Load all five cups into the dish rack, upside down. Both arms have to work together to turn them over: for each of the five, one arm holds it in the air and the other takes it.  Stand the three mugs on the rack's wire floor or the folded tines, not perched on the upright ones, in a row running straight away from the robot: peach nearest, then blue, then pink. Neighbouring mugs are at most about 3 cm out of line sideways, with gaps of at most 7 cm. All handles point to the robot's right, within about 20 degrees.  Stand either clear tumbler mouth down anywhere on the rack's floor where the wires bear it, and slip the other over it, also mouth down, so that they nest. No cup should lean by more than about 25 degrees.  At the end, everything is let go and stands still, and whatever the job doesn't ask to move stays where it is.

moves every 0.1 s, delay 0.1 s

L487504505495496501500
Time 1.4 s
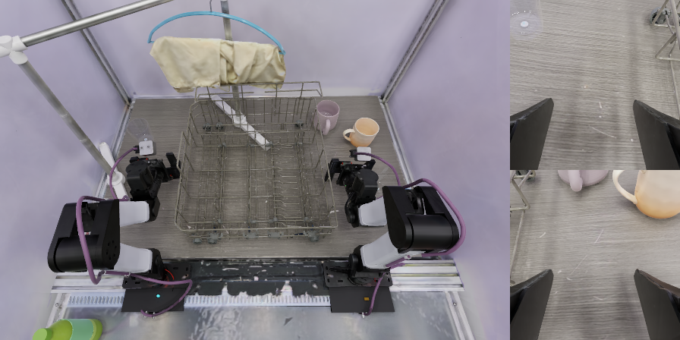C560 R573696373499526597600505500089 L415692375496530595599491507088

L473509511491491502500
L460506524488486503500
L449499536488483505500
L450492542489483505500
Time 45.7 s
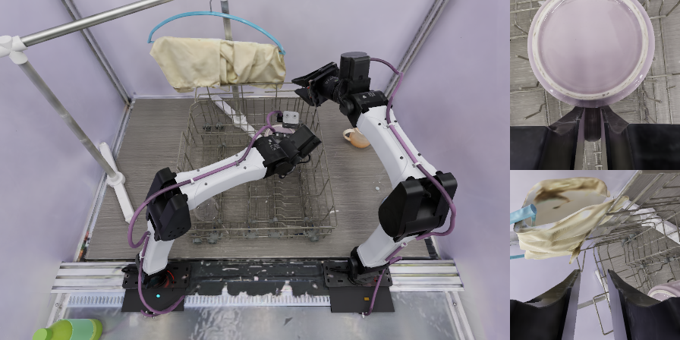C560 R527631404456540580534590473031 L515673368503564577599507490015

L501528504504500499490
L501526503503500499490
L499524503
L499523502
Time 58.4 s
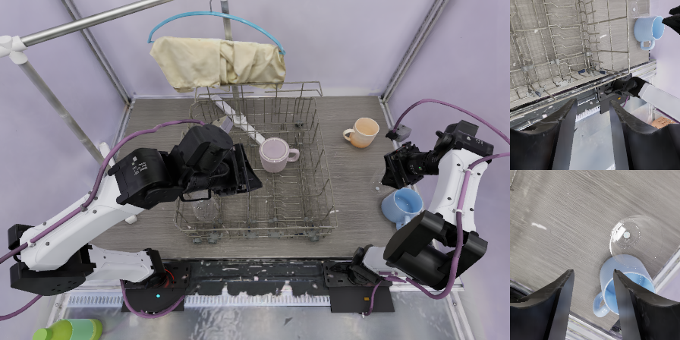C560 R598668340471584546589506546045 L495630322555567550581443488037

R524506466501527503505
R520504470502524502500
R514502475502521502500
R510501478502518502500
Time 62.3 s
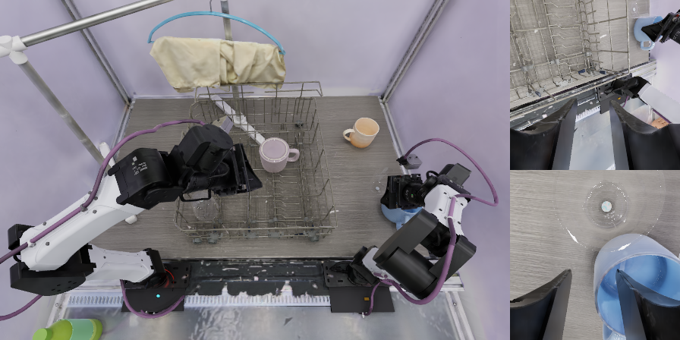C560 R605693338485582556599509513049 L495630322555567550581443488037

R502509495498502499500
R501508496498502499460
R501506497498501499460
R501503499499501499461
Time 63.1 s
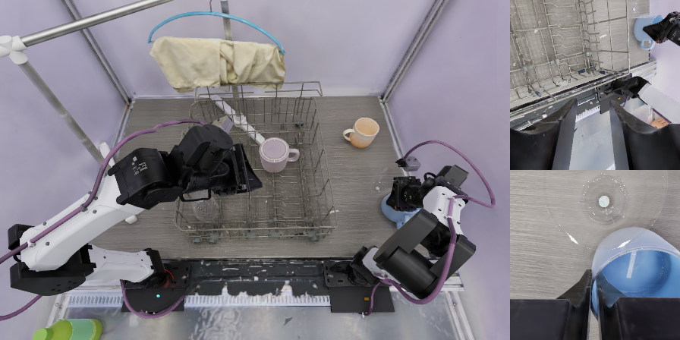C560 R606695337487583555599508511006 L495630322555567550581443488037

R496503496498499501495
R494490494497500503495
R492477492496501504495
R489459491497507506495
R489441493500513507495
R486423497508522506495
R480412498513529506495
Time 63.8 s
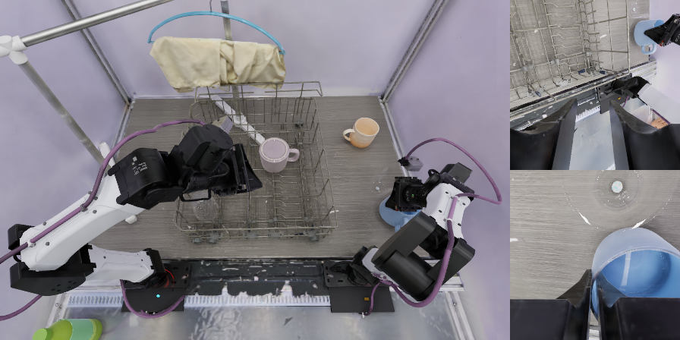C560 R602686334485585551599516501006 L495630322555567550581443488037

R470410501518530509495
R462411506521529513495
R458416516524523518495
R456419524527519521495
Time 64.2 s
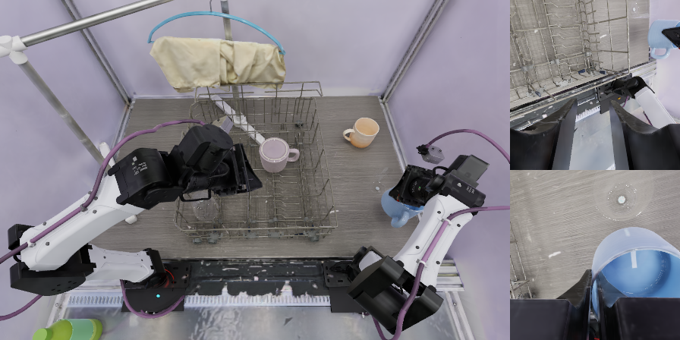C560 R593664334496575566595524479006 L495630322555567550581443488037

R456420530529514524495
R455419535531511525495
R457414538533507525495
R459410539535505525495
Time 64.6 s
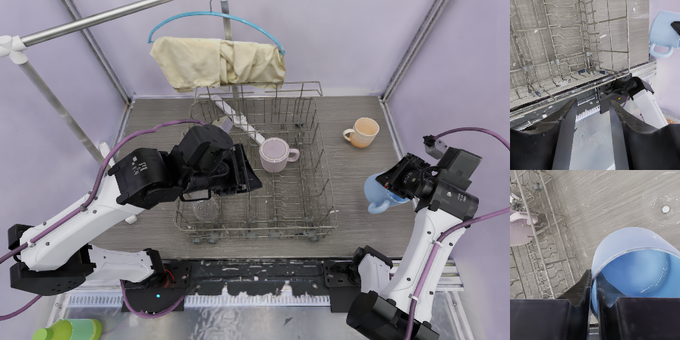C560 R579651340489562578583549473006 L495630322555567550581443488037

R460407537535503526495
R460406535535501527495
R459407530534499528495 L500501499499500500500
R459409526534498529495
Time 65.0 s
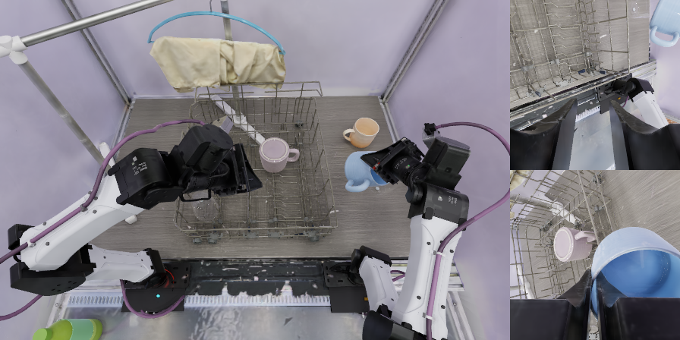C560 R566638349477543588566573482006 L495630322555567550581443488037

R460413521532497530495 L503489500496499495500
R461418517530496532495 L505477501494497490500
R463420513528495533495 L507459504493496484500
R465419510528495534495 L507448508492494481500
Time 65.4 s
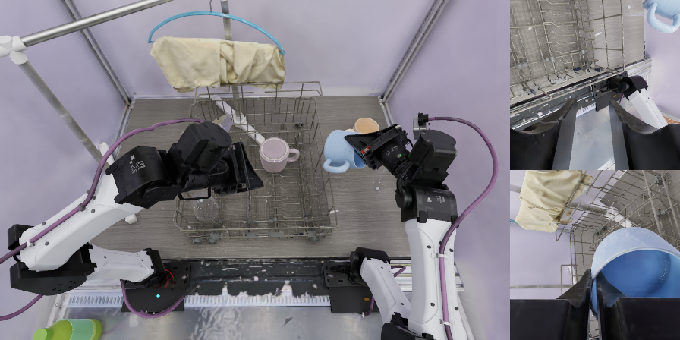C560 R553627354464523591543590495006 L496625322559565548577437490037

R467418505528494534495 L507444510491493480500
R468417502528494535495 L507446510491493480500
R472418498527493536495 L507452511490494481506
R475419494526493536495 L507457512490495482506
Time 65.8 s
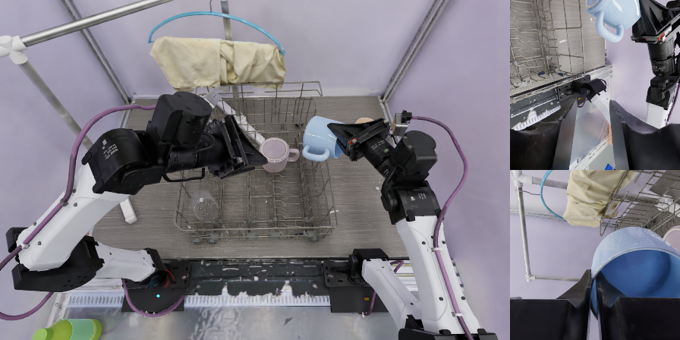C560 R541619357454504589516599504006 L499607326568553550562422498038

R481421490525494535495 L510464515491495484507
R485422487524494534495 L514470517491496486500
R489425484523494532495 L517482518492497490500
R492427483522495531495 L518490520493497493500
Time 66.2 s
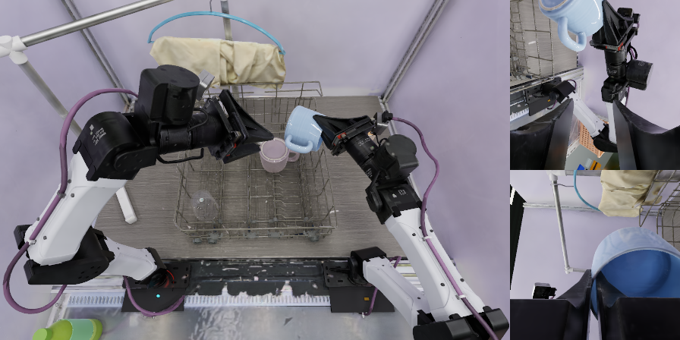C560 R532613358448488585491599509006 L502597331573546550550414505045

R496431482521496528495 L512497513495498496500
R498434481520496527495 L506497508497499497500
R501440481519497524495 L501495503499499497500
R502446482517497521495 L499493502500499497500
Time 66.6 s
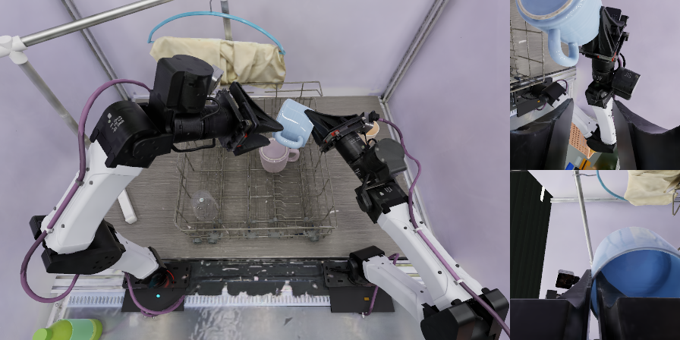C560 R526609357447477581474596511006 L505598334573547549550414509045

R506449482516499517495 L499493503500499497500
R509450483516500514495 L499493503500499497500
R512450483516502513495 L499493502500499497500
R512451484516502512495 L500494502
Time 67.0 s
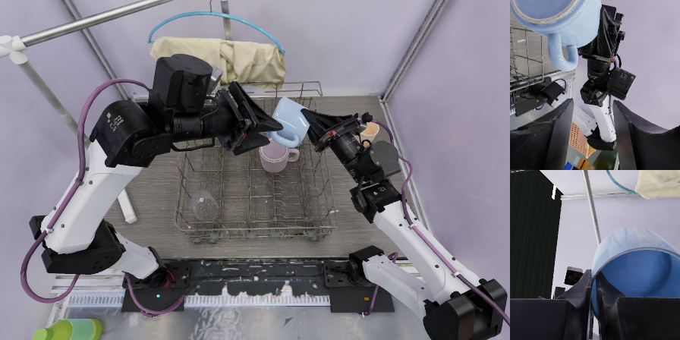C560 R525608357446473580469594510006 L505598335573547549549413510045

R512453484516502511495 L500495501
R511454484515501510495 L500496501
R510456484515501510495 L500498501
R509460485514501508495
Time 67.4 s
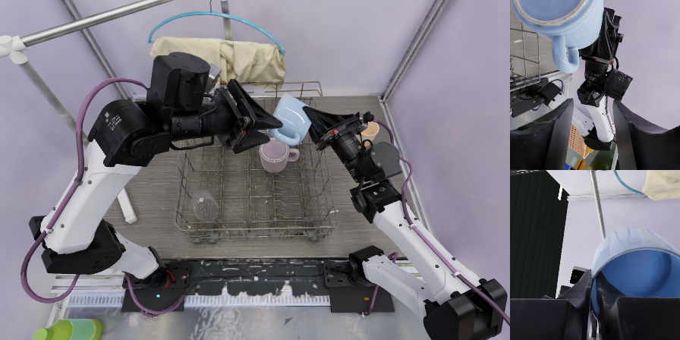C560 R526606357448469580465593513006 L505596335574546549547412510045

R508464486513501507495
R506470487511500505495
R504476490509500503495
R502484494505500501495
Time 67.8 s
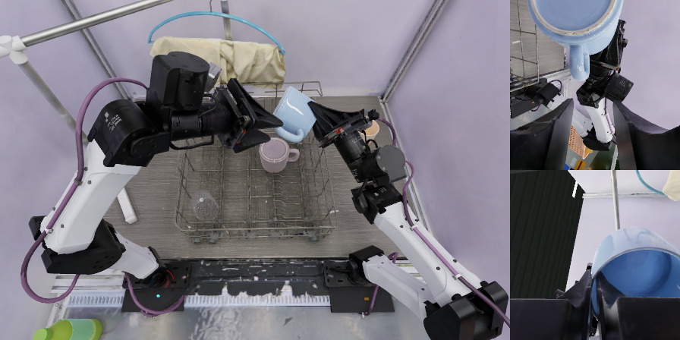C560 R527598354451459577460589522006 L505596335574545549547412510045

R501493498
R499502501
R498507503
R497509504497500498495
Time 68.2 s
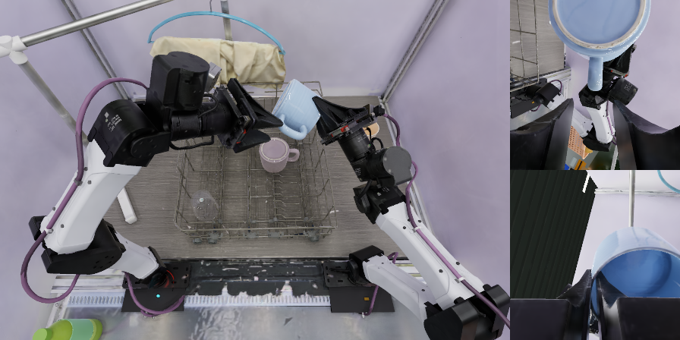C560 R528594352452455575459587525006 L505596335574545549547412510045

R498509504497500498495
R498509504497500498495
R498508504498500498495
R498508504
R498507503
R498506503
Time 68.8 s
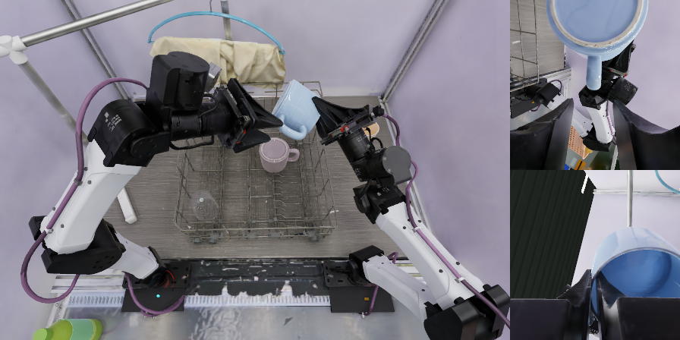C560 R528595353451456576459588525006 L505596335574545549547412510045

R498506502
R498506502
R499505502
R499505502
R500504502
R500503501
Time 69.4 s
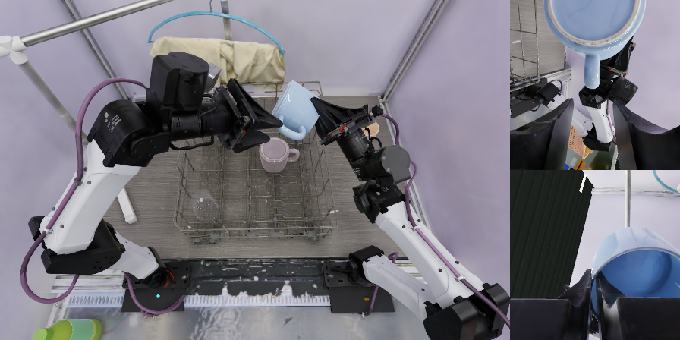C560 R527596353451457576460588524006 L505596335574545549547412510045

R500503500
R500502500
hold
hold
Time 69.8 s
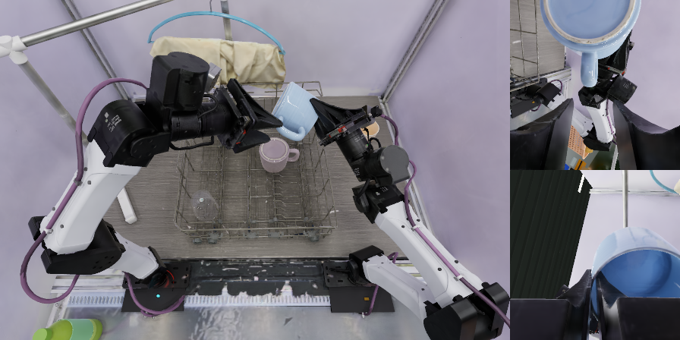C560 R527597353450458576460589523006 L505596335574545549547412510045

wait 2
R500498499 L504501509500503496500
L508501518501505491500
L515507524501504492500
L522508523501502494500
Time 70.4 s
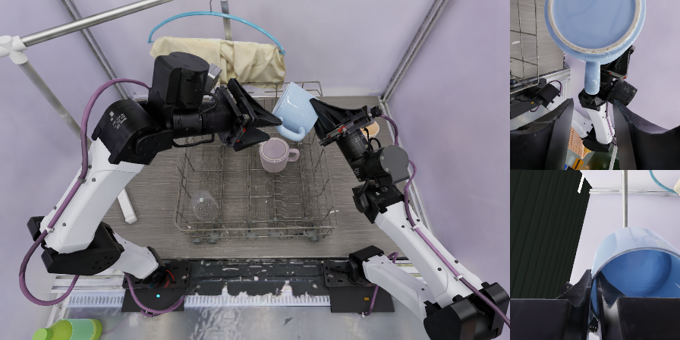C560 R527597353450458576460589523006 L505600340575545548545411512045

L528504516502503496500
L530507516501502498500
L529513513
L525511510
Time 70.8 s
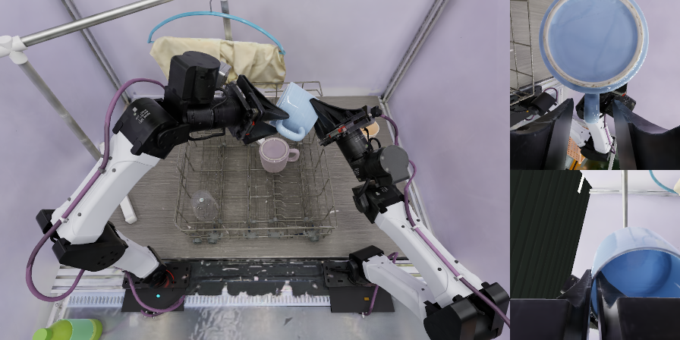C560 R527597353450458576460589523006 L511603345577543548543411511045

L517504505
L511501503
L508502503
L507503502
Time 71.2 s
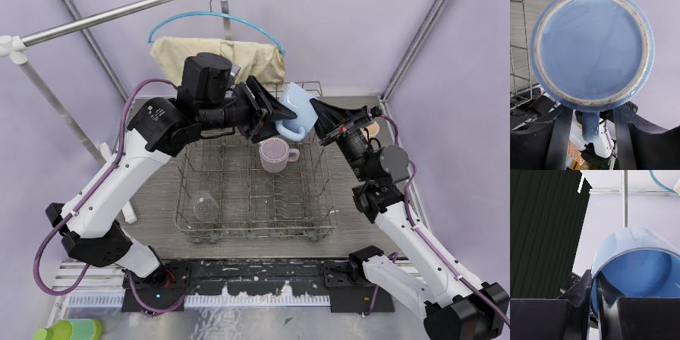C560 R527597353450458576460589523006 L514603346578541547542410509045

L507504502
L507504502
L506504502498500500460
L505504502499500501460
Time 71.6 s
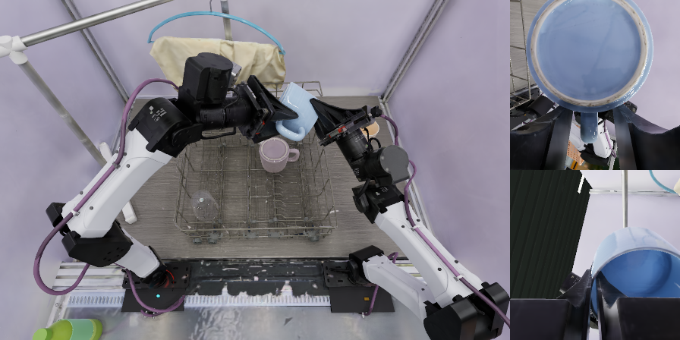C560 R527597353451458576460589524006 L515603346578541547542410510033

L503502502499500501468
R498499497 L502500502500499500486
R498499497 L501500503499499500486
R498499497 L500500503499499500486
R498499497 L500500503
R498499497
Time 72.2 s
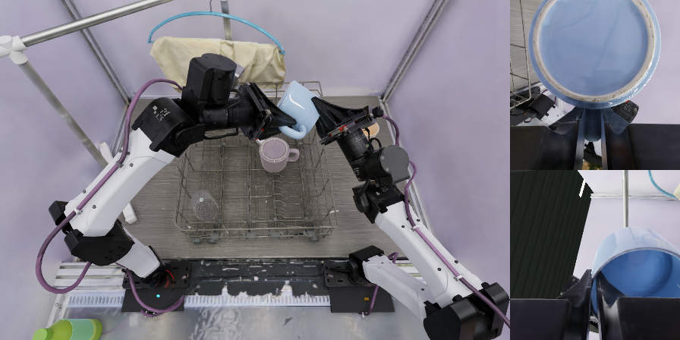C560 R528597354453458577460588524006 L516604346578542546542410510015

R498499497
R498499497
R498499497
R498499497
R498499497
R498499497
R498499497500499499525
R498499497500499499525
R497500496500498499523
R494503496499496499500 L499494500
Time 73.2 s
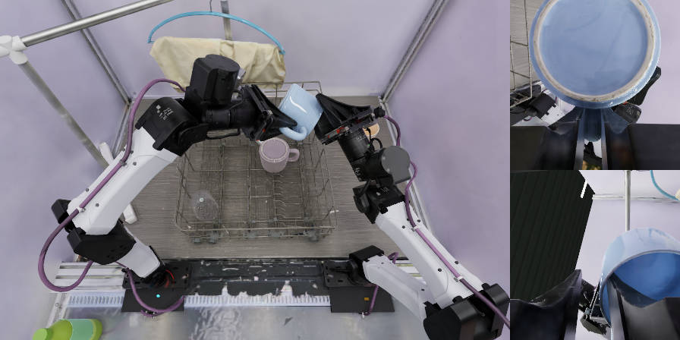C560 R529596354454457577460588525030 L516606346577544545543411513015

R501510490498494498500 L499493500503500499490
R509517483497494498500 L499493500503500499490
R520517478496496496500 L498494501504500500490
R528516478494500494500 L495496505504498501490
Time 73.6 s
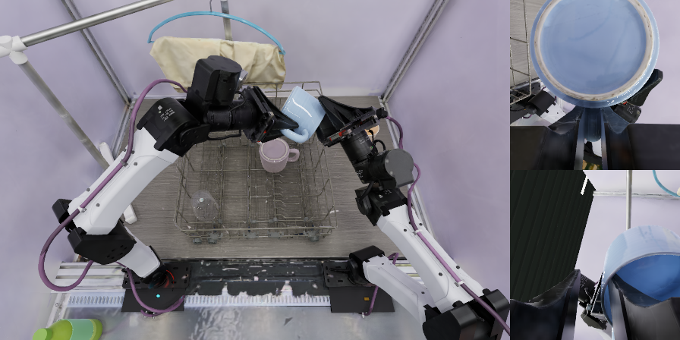C560 R531596349451456575460588526031 L518606344579545543544411512015

R526497487493505491500 L487504508506494506490
R521480494493508490500 L480514510507490513490
R506470501493508487500 L473528507508487521490
R498462504495508485500 L465540504509485529490
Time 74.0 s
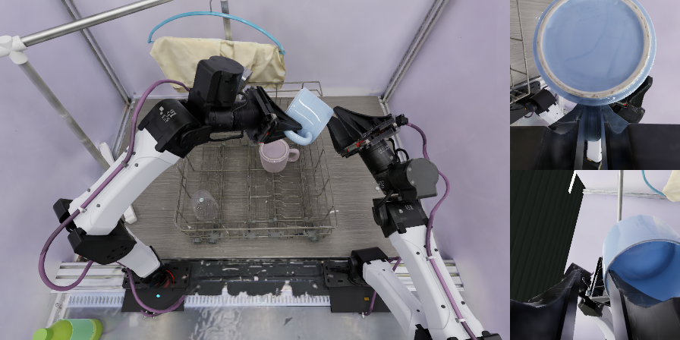C560 R537595346449467579472594521032 L519603343580541545543410507015

R493464505498506486500 L460558498509484538490
R491467506499506487500 L458576493506485546490
R492471506501505491500 L461593488504487553490
R494471506503505494500 L464607483501490558490
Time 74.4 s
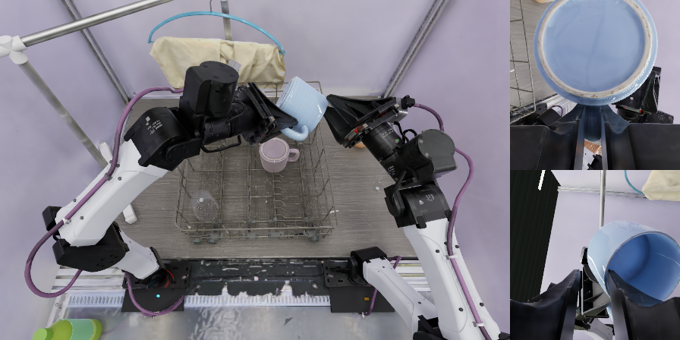C560 R532590347444481581488598514032 L514601341568540562552414499016

R499473503505504498500 L466611480500493560490
R504474501506504501500 L468611478500495560490
R508471500507505504500 L472612476498499561490
R509463497511505506500 L475616474496502563490
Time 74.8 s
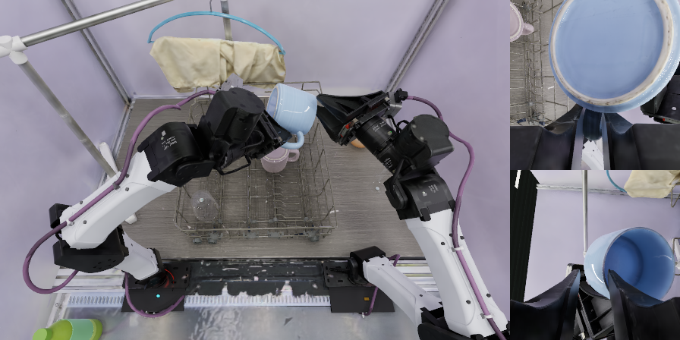C560 R529594349442492581496600507032 L512610340547546576570428501018

R508457495513504507500 L478618475493504563490
R507451493515503508500 L480619475491506564490
R506448490517502509500 L483621477488508564490
R504449488517500508500 L486621478486509563481
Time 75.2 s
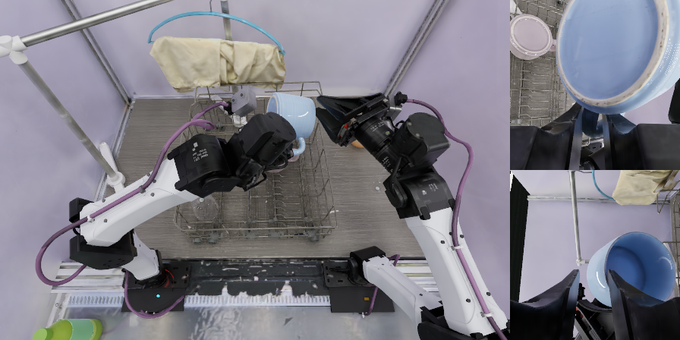C560 R531596351446496584498600504033 L514617342531547583580440503021

R502451486517498508500 L485620477483510561480
R499447483519496509500 L483618476481511560479
R497444480521495509500 L483618473479512559478
R496442478522494509500 L483617472477513557477
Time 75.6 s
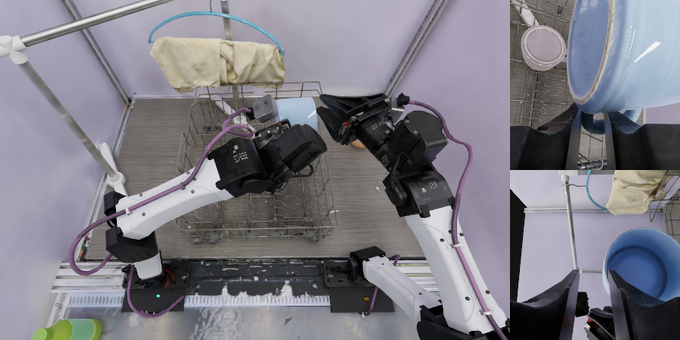C560 R532586350449484585491599513031 L517637344512555583595469507019

R497488491507497501500 L487580476483509538482
R495546526486502493500 L481516485494504516484
R491570549475504490500 L481480494502500503484
R492573551473505490500 L482475498503499500484
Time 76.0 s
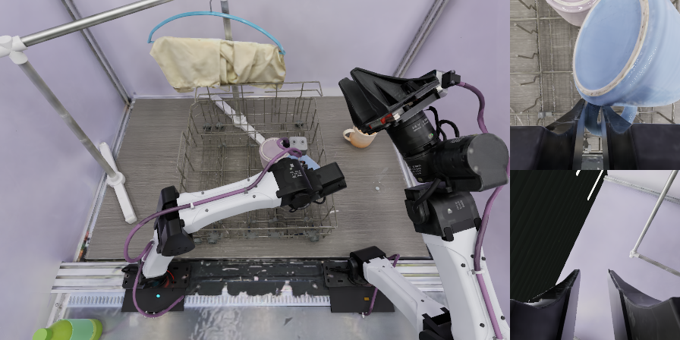C560 R533567338446457573481590539031 L519663338498571570600503499017

R495562537477504491500 L482475498503499500490
R500541517484504493500 L483475498504499500490
R503524504490503496500 L484476498504499499490
R504513498494502497500 L488481499503499499490
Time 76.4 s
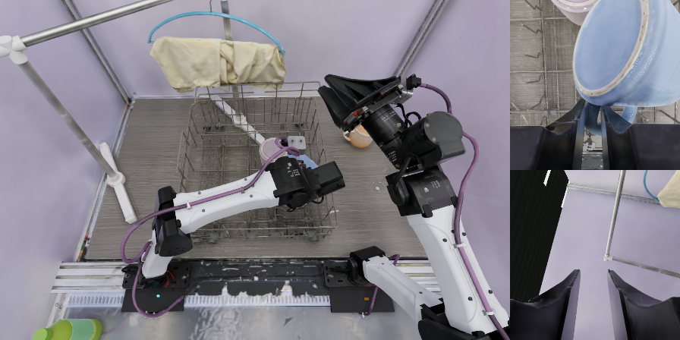C560 R530580348445473579488596524031 L517661337498571570600503499017

R502510498495501498500 L493490501503499500490
R500511502495501499500 L497501502502499502490
R500511506495501499500 L501508501
R499508506496500500500 L503509501
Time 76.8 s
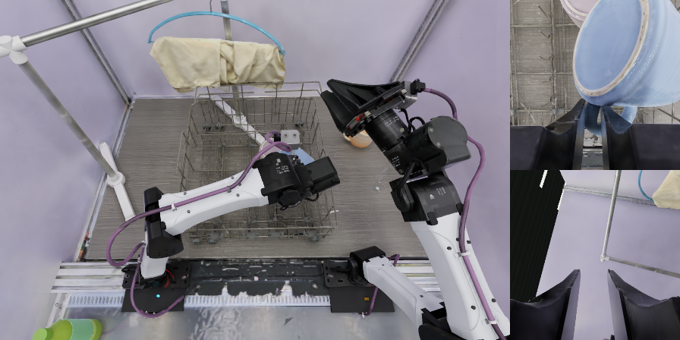C560 R532582347446476581490597522031 L513654337499569573600501500017

R498505504 L503509501
R499502502 L503509501
L503509501
R500498499 L503508501
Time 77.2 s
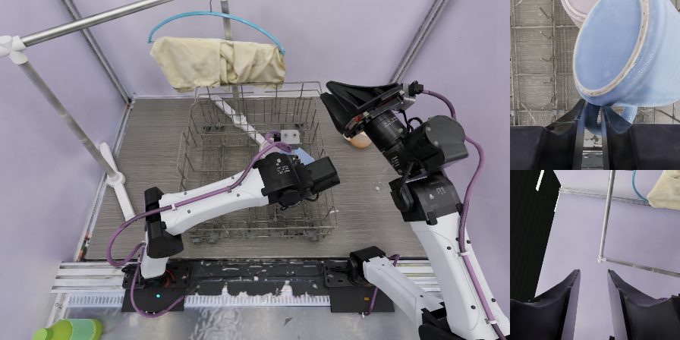C560 R532583347446478581490598520031 L513655338499569573600502500017

R499498499 L502506501
R499497499 L502503500
R500497499
R500497499
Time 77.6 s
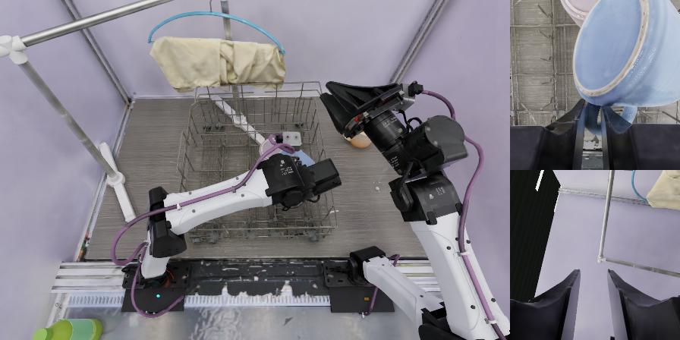C560 R532583347446478582490598520031 L514657338497569572600504500017

R500497498
R500497499
R500497499
R500498500
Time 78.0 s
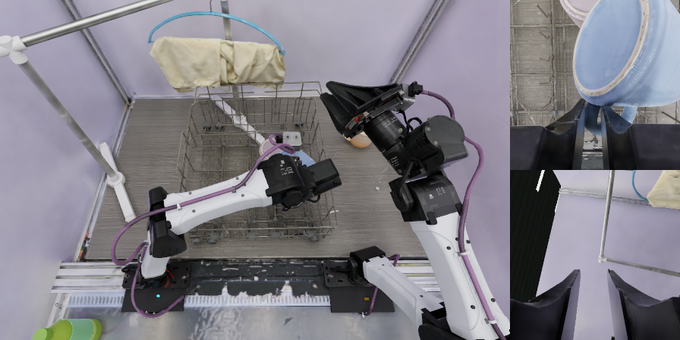C560 R532583347446478582489598519031 L514657338498569573600503500017

R500497499
R500498499
hold
hold
hold
